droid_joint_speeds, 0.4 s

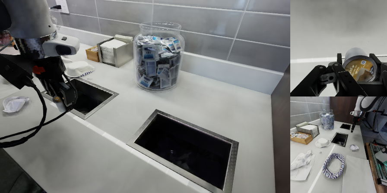R joints -9 -9 -17 -149 -1 141 -26, 388 -184 80, 1 2 -100, -1 100 2, 49. Camera 233 -598 389, 66 45 -60, 58 -82 1

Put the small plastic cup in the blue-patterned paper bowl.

[0.08, -0.21, 0.21, -0.11, 0.02, -0.10, 0.27, 0.44]
